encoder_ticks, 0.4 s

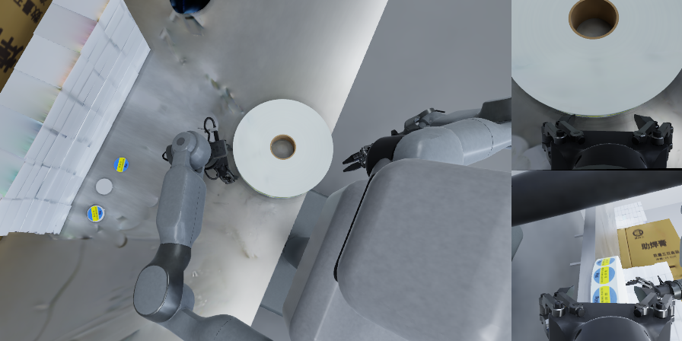R joints 57 -51 -152 64 -100 26 84, 19 -302 36, 67 72 -17, 26 -1 97, 89. L joints -2 -90 68 -64 -1 8 68, 346 -170 36, -30 -22 -93, -59 81 0, 89. Camera 193 10 1230, 7 -15 -99, -92 -40 0
2699,1463,324,2779,914,2345,3000,89,2021,1027,2819,1315,2041,2134,2820,89

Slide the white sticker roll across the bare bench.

2699,1463,324,2779,914,2345,3000,89,2034,1013,2827,1280,2044,2159,2817,89
